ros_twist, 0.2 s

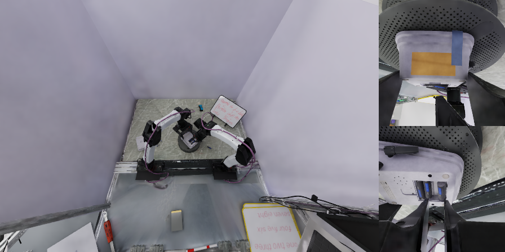R 193 -59 136, 15 19 -97, -71 -66 -24, 18. L 248 13 121, -16 -14 -98, 68 -74 -1, 84. Camera -160 12 972, 50 -3 -87, 1 -100 3

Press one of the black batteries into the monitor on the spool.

right_twist: {linear: {x: 0.000, y: 0.000, z: -0.008}, angular: {x: -0.01, y: 0.03, z: 0.02}}
right_gripper: {position: 0.018}
left_twist: {linear: {x: 0.000, y: 0.000, z: 0.000}, angular: {x: 0.00, y: 0.00, z: 0.00}}
left_gripper: {position: 0.042}
